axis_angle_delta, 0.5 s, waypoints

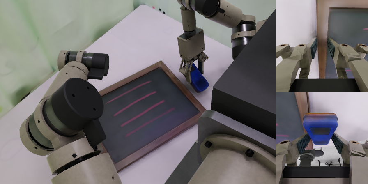R 271 -221 63, -32 4 -95, -21 -98 3, 55. L 472 161 27, 0 0 -100, -31 -95 0, 25. Camera 43 396 861, 36 -44 -82, -78 -63 0

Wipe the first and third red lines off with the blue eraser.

right position: 2.6 0.5 0.4; rotation: 0.08 0.10 -0.99 29.1; gripper: 1.4
left position: 0.0 0.0 0.0; rotation: 0.96 -0.08 0.25 0.2; gripper: 0.0
